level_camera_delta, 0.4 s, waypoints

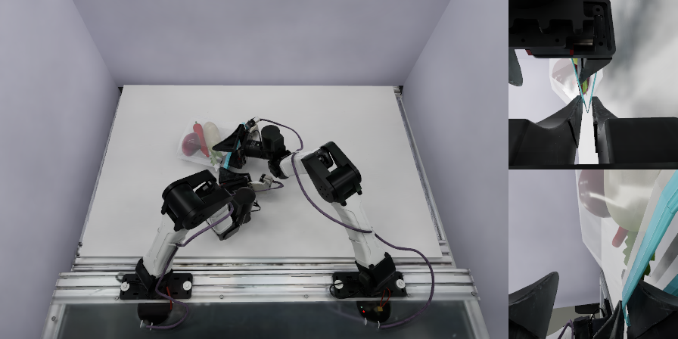R -114 883 577, -96 12 26, 12 99 -2, 69. L -98 921 528, -15 14 98, 23 97 -10, 11. Camera 967, 0 86 50, 100 0 0

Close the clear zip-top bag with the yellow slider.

R509500504501501499501 L500500500500500500499
